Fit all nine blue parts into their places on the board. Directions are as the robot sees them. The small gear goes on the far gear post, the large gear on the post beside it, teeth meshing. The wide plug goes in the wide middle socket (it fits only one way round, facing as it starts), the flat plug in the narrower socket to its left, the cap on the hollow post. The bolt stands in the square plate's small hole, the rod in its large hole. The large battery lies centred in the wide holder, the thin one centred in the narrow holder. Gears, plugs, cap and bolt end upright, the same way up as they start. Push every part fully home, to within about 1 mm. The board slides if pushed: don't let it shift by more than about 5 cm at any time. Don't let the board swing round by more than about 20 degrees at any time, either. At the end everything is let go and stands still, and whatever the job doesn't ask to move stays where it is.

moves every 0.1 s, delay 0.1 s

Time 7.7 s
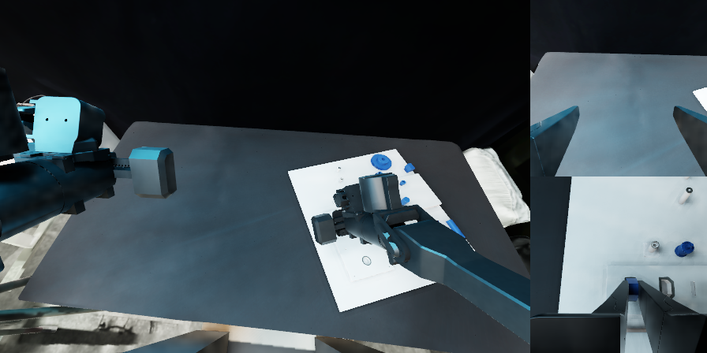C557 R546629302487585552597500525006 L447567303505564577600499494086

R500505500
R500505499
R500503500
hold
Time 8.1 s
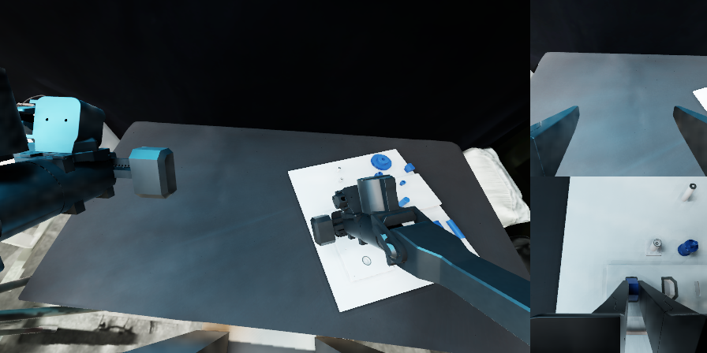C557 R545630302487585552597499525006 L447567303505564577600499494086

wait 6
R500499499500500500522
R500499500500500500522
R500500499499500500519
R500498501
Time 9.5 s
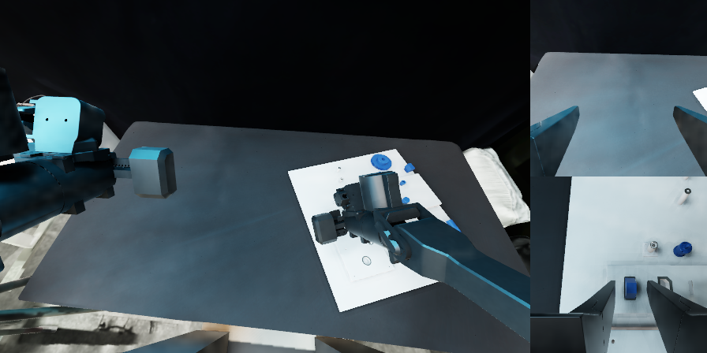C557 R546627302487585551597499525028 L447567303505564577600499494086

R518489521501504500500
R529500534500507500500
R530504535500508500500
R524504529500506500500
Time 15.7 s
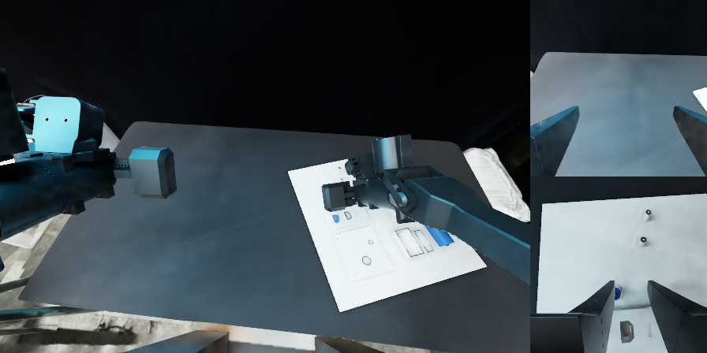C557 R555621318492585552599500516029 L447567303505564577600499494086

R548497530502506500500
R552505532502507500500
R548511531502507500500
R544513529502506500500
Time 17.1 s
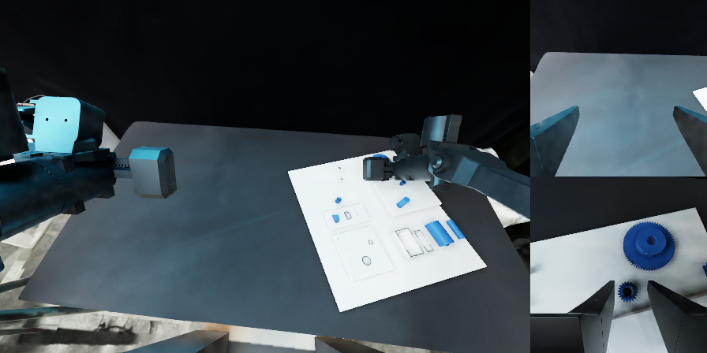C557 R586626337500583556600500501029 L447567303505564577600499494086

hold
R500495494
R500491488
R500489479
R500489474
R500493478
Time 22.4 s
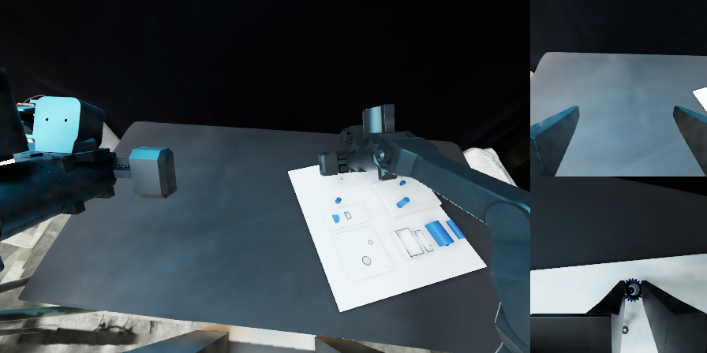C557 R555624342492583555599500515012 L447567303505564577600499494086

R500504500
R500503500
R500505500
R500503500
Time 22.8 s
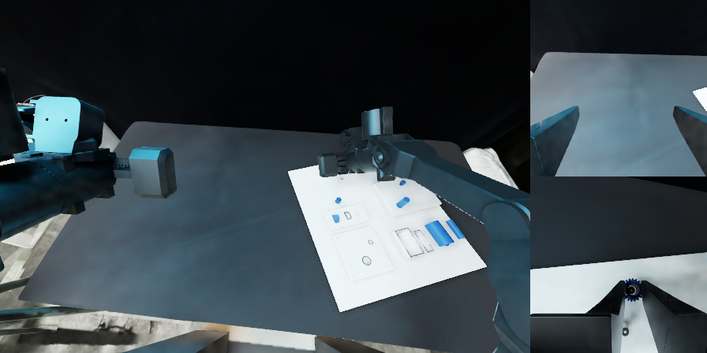C557 R555626342492583555599500515012 L447567303505564577600499494086

hold
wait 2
R501502500
R499504501
R499504500
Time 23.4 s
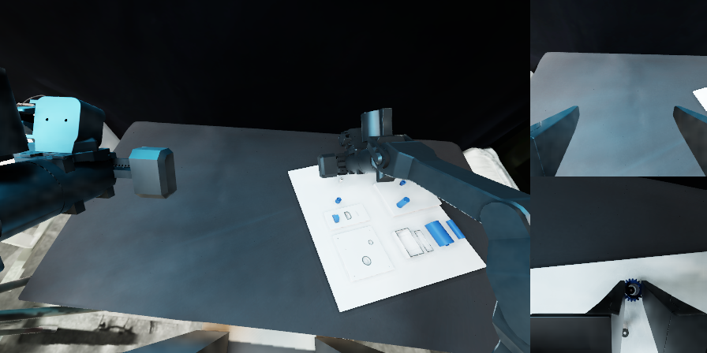C557 R555627342492583555599499514012 L447567303505564577600499494086

R500504500
R500505500
R500505500
R500504499
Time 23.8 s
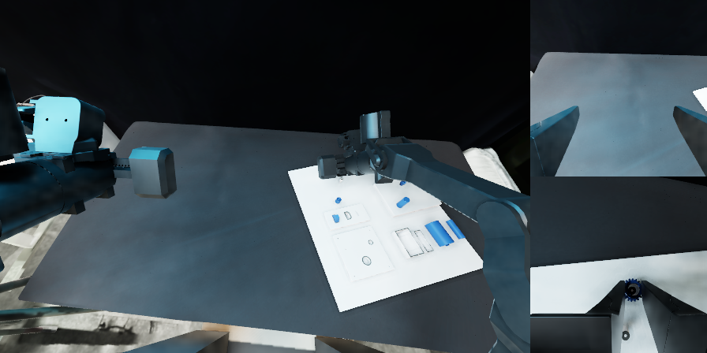C557 R555628342492583555599499515012 L447567303505564577600499494086

R500503500
R500504500
R500505499
R500504499
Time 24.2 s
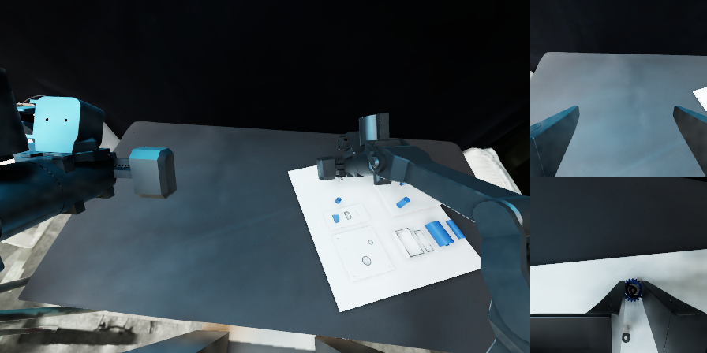C557 R555630342492583555599499515012 L447567303505564577600499494086

hold
hold
hold
hold
R500500500500500500535
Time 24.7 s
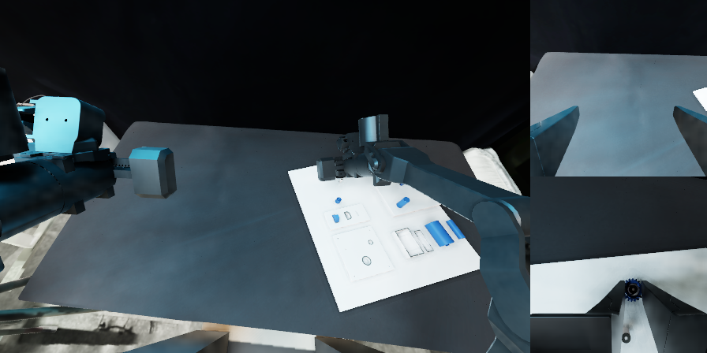C557 R555630342492583556599499515012 L447567303505564577600499494086

R500499500500500501535
R499500500500499500524
hold
R501491501
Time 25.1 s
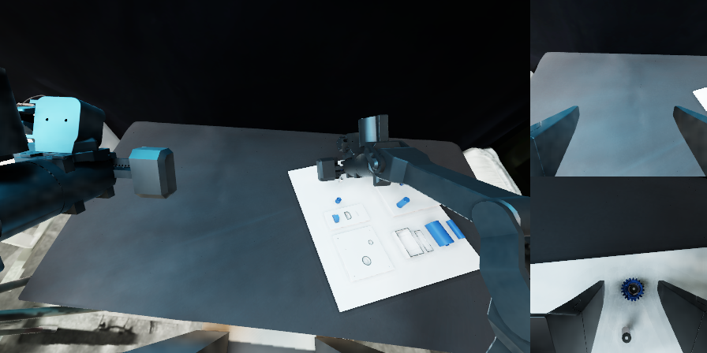C557 R555630342492583555599500515047 L447567303505564577600499494086

R502484500
R516480504500502500500
R530480507500504500500
R548488511500506500500
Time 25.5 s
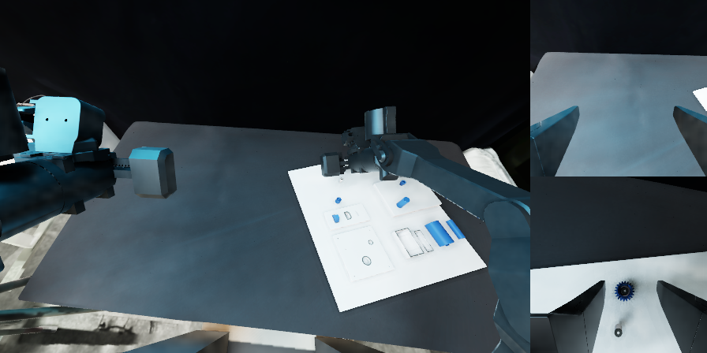C557 R559625343493583555599500513046 L447567303505564577600499494086

R558496514500507500500
R561501515500507500500
R558504514500506500500
R543504511501504500500
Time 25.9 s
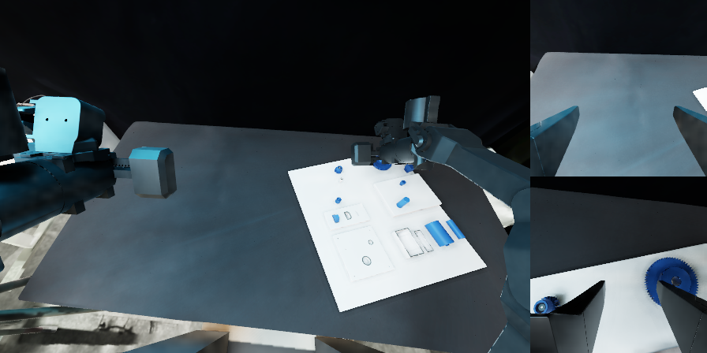C557 R582624349498583555600500503046 L447567303505564577600499494086

R532504508500504500500
R514502504
R504500501
hold
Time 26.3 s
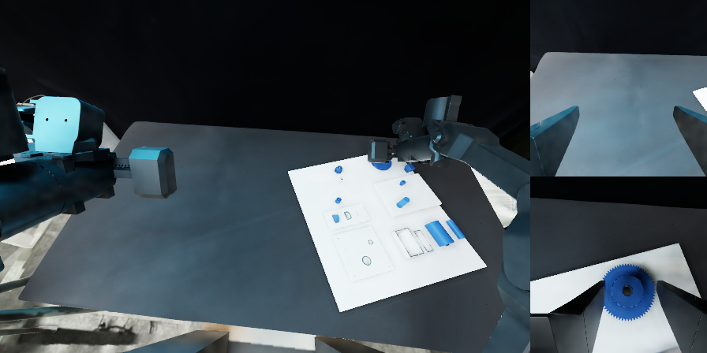C557 R592626351501584555600500498046 L447567303505564577600499494086

hold
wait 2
R500502500
R500505500
R500508500
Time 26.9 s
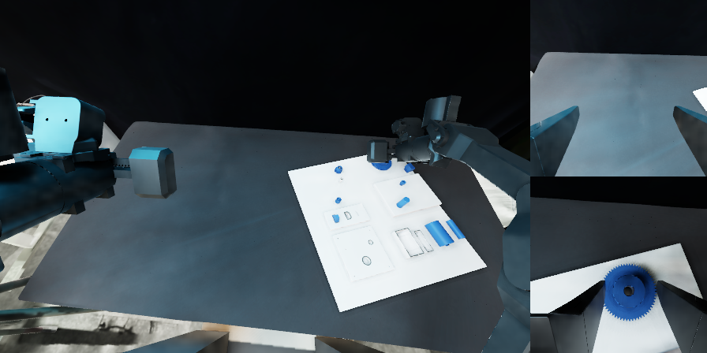C557 R592626351500583555600500499046 L447567303505564577600499494086

R499511500
R499510500
R500507500
R500504500
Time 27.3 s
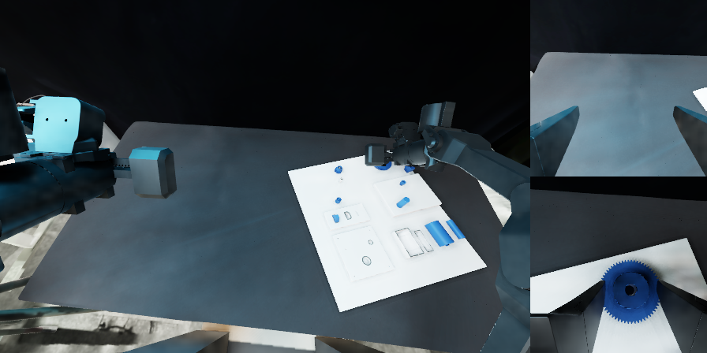C557 R592629351500583555600500499046 L447567303505564577600499494086

hold
hold
hold
hold
R500501500500500500475
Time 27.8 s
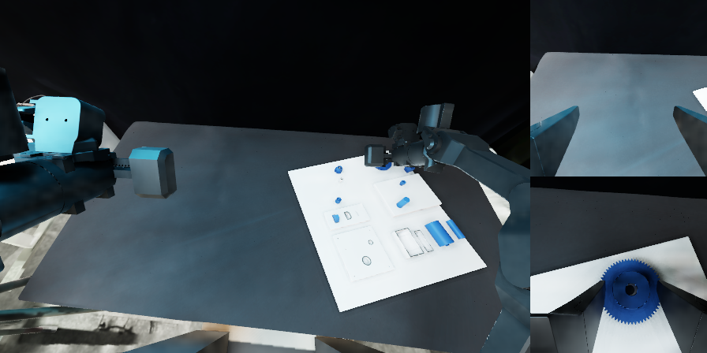C557 R592630351500583555600500499046 L447567303505564577600499494086

R500499500501499500475
R500500500500499500488
R500501500500500500493
R500500500500500500493
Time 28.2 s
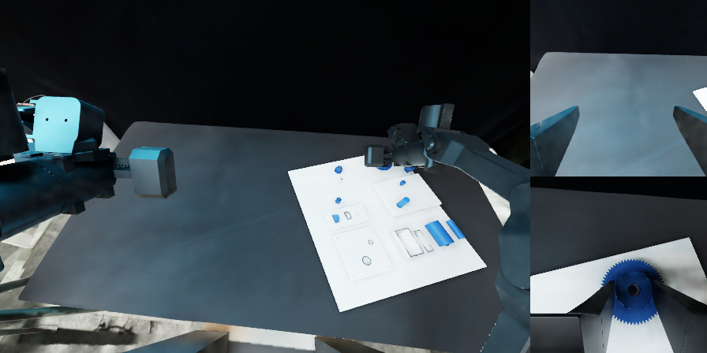C557 R592630351500583556600500500029 L447567303505564577600499494086

R500500500500500500493
R500492500
R499485499
R490475495500499500490
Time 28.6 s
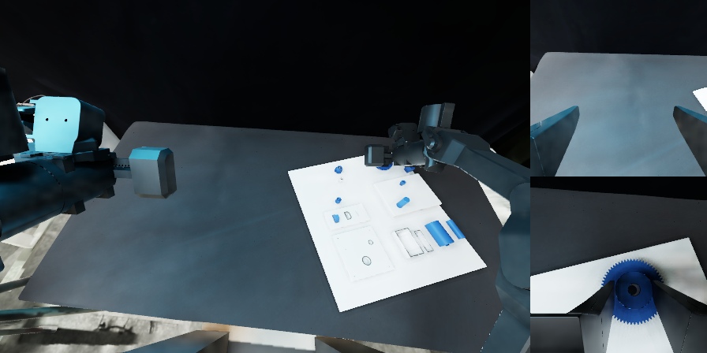C557 R592629351500583555600500500029 L447567303505564577600499494086

R481470490500497500490
R466477484501495500490
R457487478500494500490
R451498475500493500490
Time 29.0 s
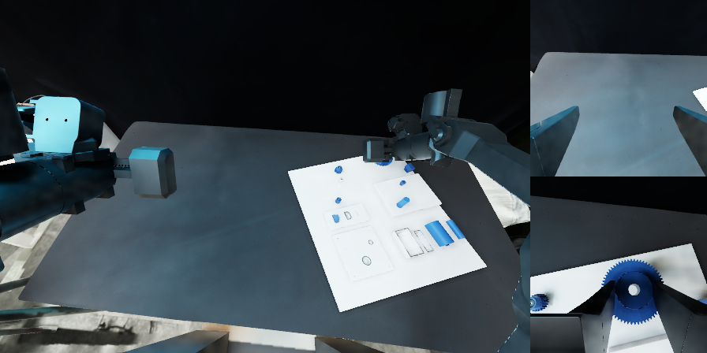C557 R582619346497583555600500505028 L447567303505564577600499494086

R449503475500492500504
R451511476500492500500
R455513478500493500490
R468512484500495500490
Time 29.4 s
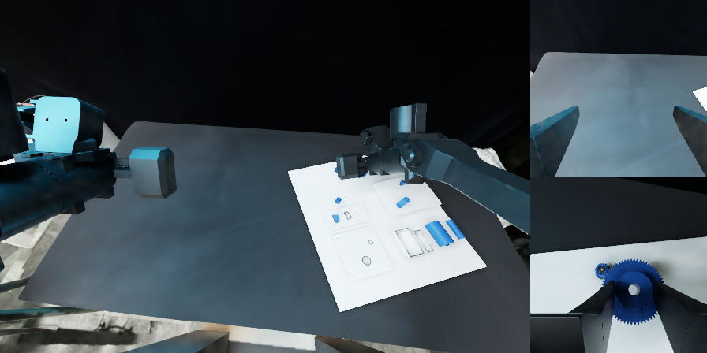C557 R562621336491583555599500516029 L447567303505564577600499494086

R478509490500497500490
R491504496
R496502498500500500504
hold
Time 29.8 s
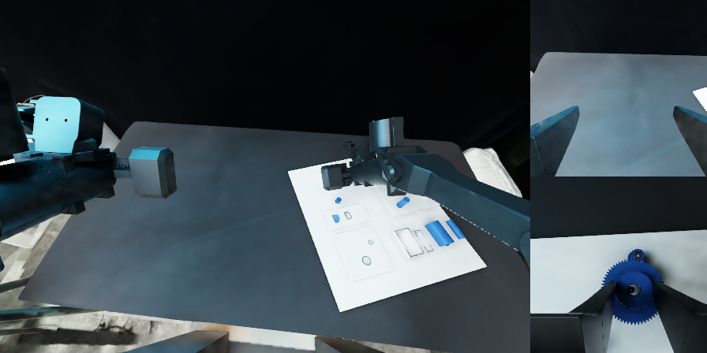C557 R555624332489583554598500519028 L447567303505564577600499494086

R500499500500500500490
hold
hold
hold
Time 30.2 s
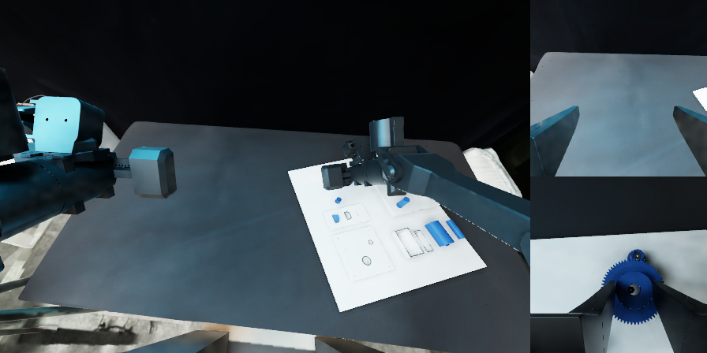C557 R555624332489583554598500519028 L447567303505564577600499494086

R500499500500500500504
hold
R500500500500500500490
R499502500
R499504500
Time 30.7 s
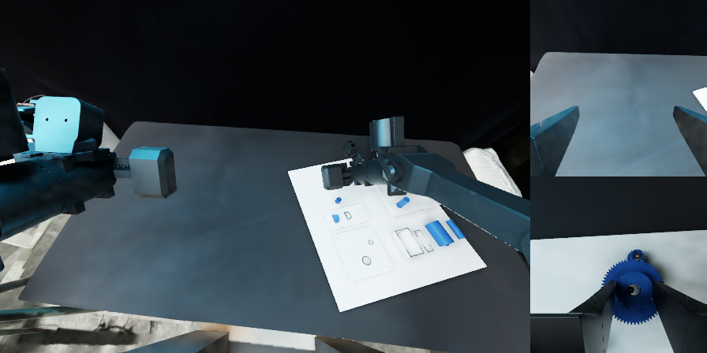C557 R555624332489583554598500519028 L447567303505564577600499494086

R500504500500500500504
R500503500
R501504500500500500490
R500504499
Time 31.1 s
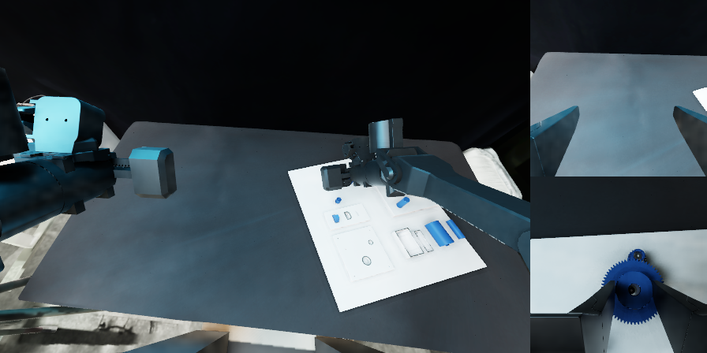C557 R555625332489583555598500519029 L447567303505564577600499494086

R500504499
R500505499
R500503500500500500504
hold
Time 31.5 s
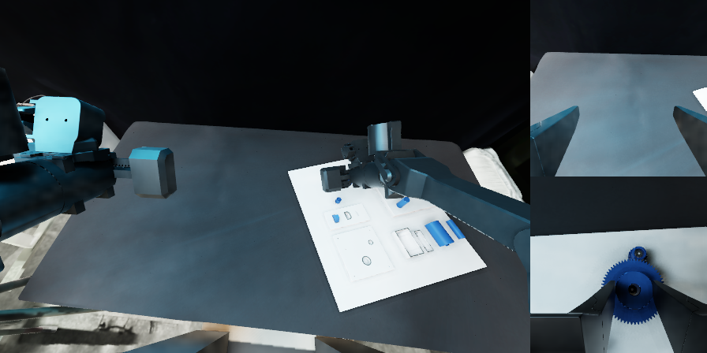C557 R555626332489583554598500519028 L447567303505564577600499494086

R500500500500500500490
hold
R500502500
R500504500
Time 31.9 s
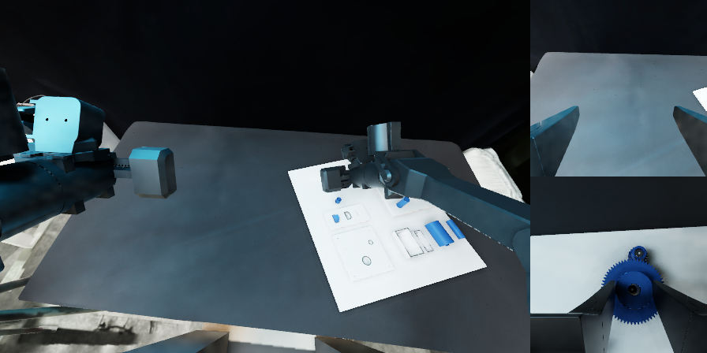C557 R555627332489583555598500519028 L447567303505564577600499494086

R500504500500500500504
R500504500
R500504500500500500490
R500505500
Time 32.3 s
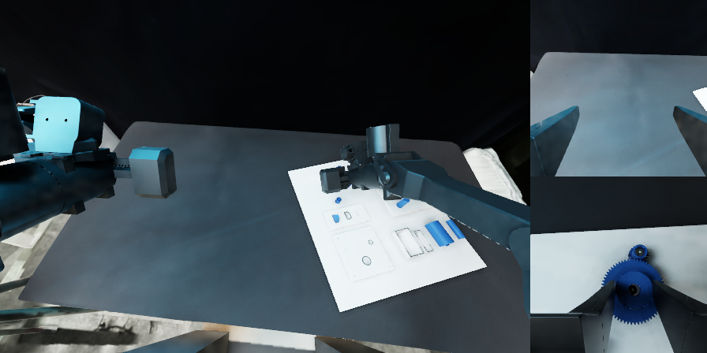C557 R555628332489583555598500519029 L447567303505564577600499494086

R500505500
R500505499
R500506499499500499504
R500504500
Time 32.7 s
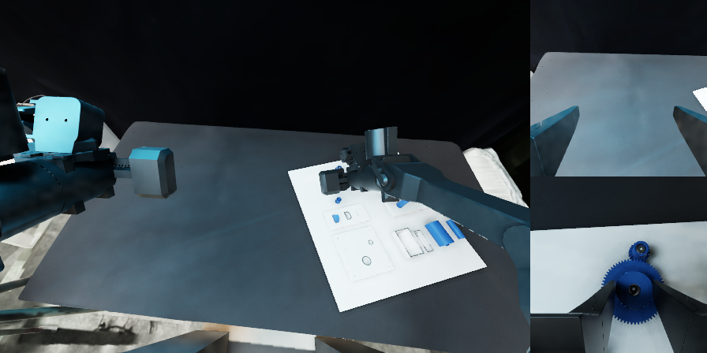C557 R555630332489583555598500519028 L447567303505564577600499494086

R500501500500500500490
hold
hold
hold
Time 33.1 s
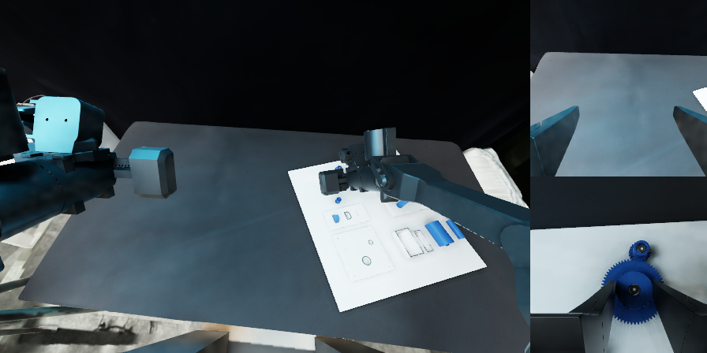C557 R555630332490583555598500519028 L447567303505564577600499494086

R500501500500500500504
R501500500500500500514
R500500500500500500510
R500499500500500500506
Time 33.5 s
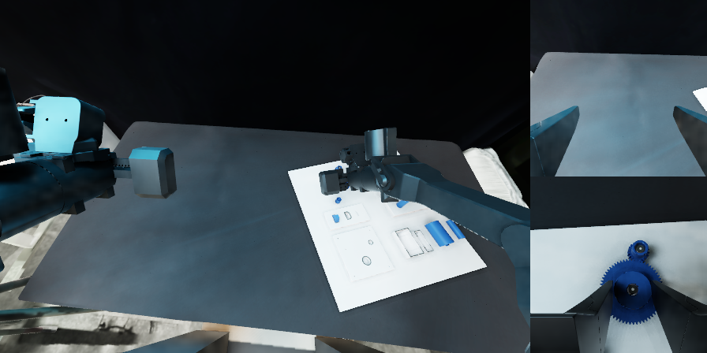C557 R555630332490583555598500519037 L447567303505564577600499494086

hold
R501493500
R501486500
R512483502
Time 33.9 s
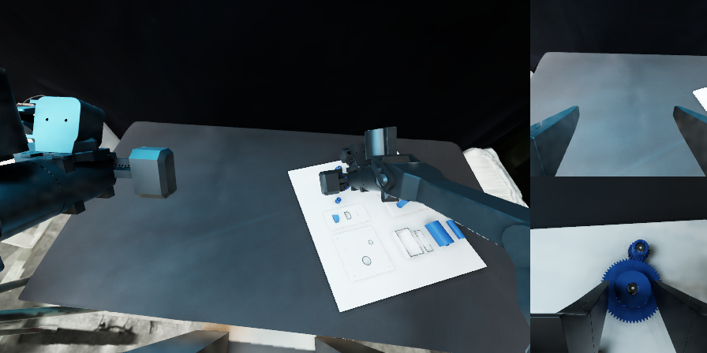C557 R555629332490583554598500519039 L447567303505564577600499494086

R522484505
R539491508500499499500
R548495510499498499500
R559499511
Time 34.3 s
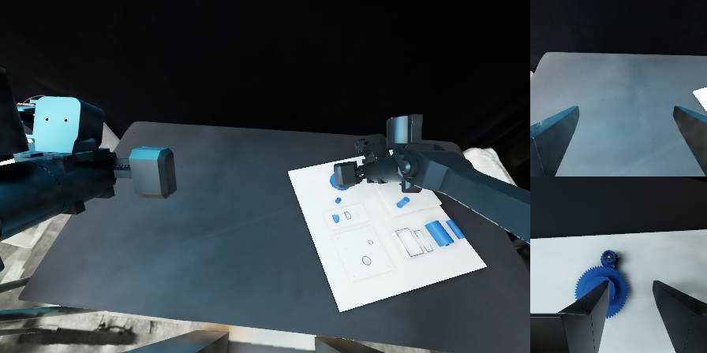C557 R566624335490583554598500519039 L447567303505564577600499494086

R563498513499498499500
R564499513499497499500
R563498513
R557499511500498499500
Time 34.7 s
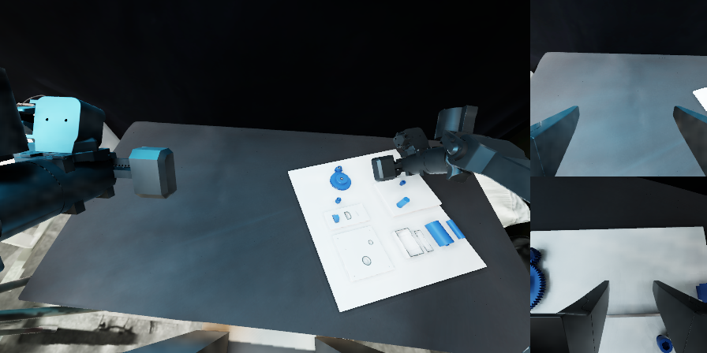C557 R591624340488585552598500522039 L447567303505564577600499494086

R550498510
R536498507500498499500
R524499505
R510499503
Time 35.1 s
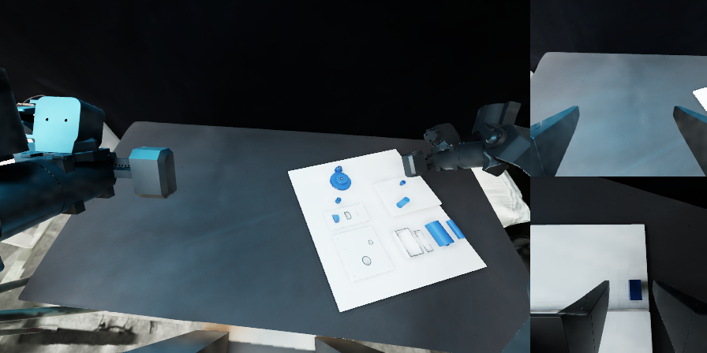C557 R609624343488585552597499524039 L447567303505564577600499494086

R504500501
hold
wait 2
R499502499499499500488
R498505499500498500488
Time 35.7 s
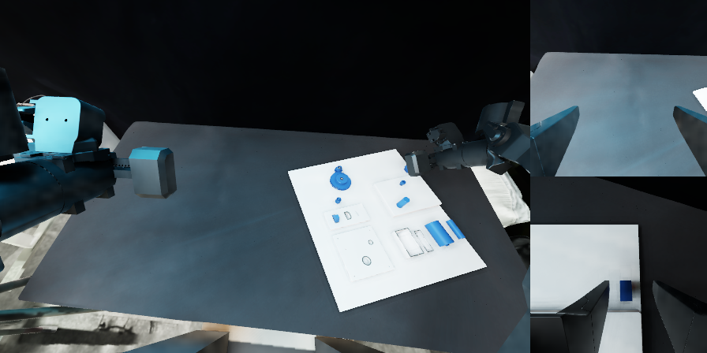C557 R611624343487585551597500525033 L447567303505564577600499494086

R497510499
R498513499
R498511500
R499509500
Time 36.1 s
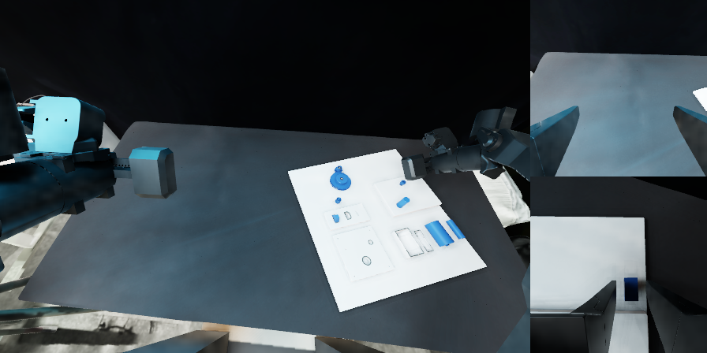C557 R610628343486585551597500526026 L447567303505564577600499494086

R500504500
R500502500
hold
hold
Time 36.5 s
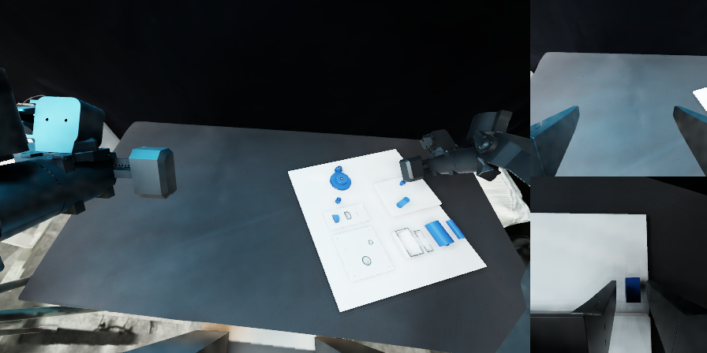C557 R610630343486585551597500526026 L447567303505564577600499494086

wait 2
R500500500500499500479
R501500500500499500479
R500501500499500500492
hold
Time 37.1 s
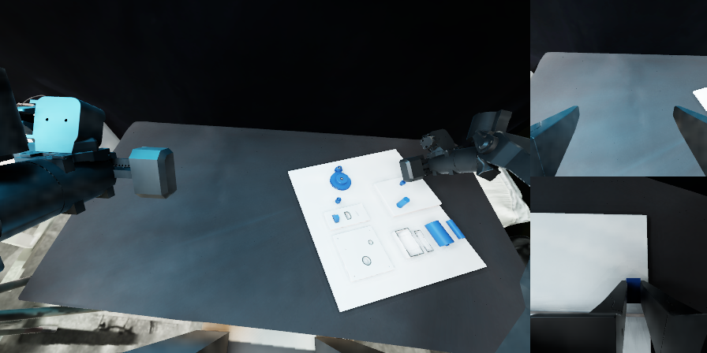C557 R610630343486585551596500527009 L447567303505564577600499494086

hold
hold
R495492496
R490484493
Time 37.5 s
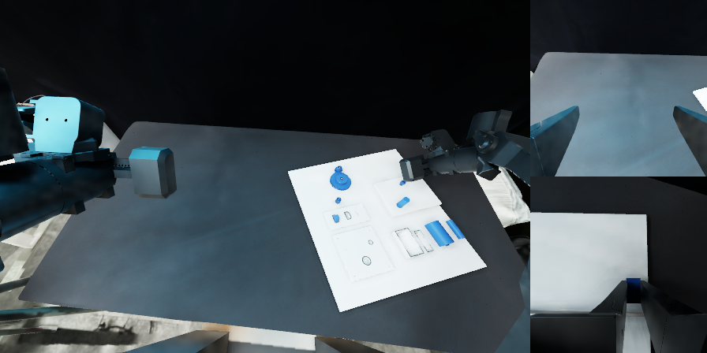C557 R609629343486585550596500527009 L447567303505564577600499494086

R480477485
R472473480
R463481474
R458491471
